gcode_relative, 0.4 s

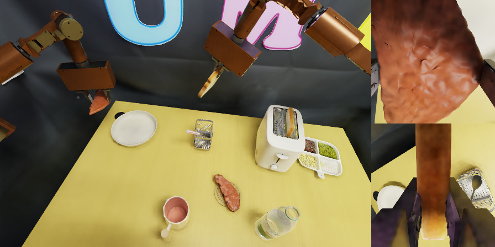R 848 -116 320, 29 23 -93, -56 -74 -36, 11. L 816 331 225, -1 1 -100, 9 -100 -1, 60. Base. Head 0 50. Camera 295 -1 686, 65 0 -76, -1 -100 -1

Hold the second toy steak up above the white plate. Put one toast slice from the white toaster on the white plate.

T1 G91 G1 X39.8 Y140.5 Z-99.9 A10.5 B-8.2 C-9.2 S0.0
T2 G91 G1 X0.0 Y0.0 Z0.0 A0.0 B0.0 C0.0 S54.3
